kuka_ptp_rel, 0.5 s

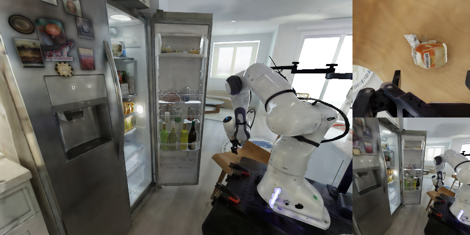R joints -34 58 -28 -110 -58 172 13, 266 -542 724, -25 -45 -85, 2 88 -47, 88. Camera 73 626 1344, 56 -77 -31, -80 -59 2

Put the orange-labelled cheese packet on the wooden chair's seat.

PTP_REL {A1 0.01, A2 0.02, A3 0.02, A4 0.08, A5 0.07, A6 -0.07, A7 -0.06}
